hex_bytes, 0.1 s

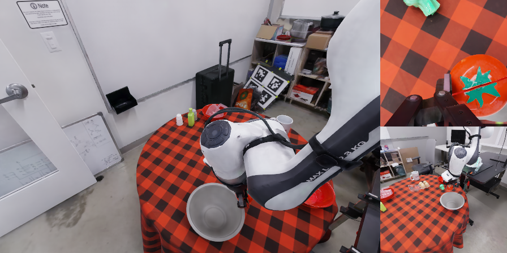R 157 549 303, 35 93 13, -6 16 -99, 57. Camera 674, -3 63 78, 100 5 0

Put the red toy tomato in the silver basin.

75B8277F28097F07E4D0A
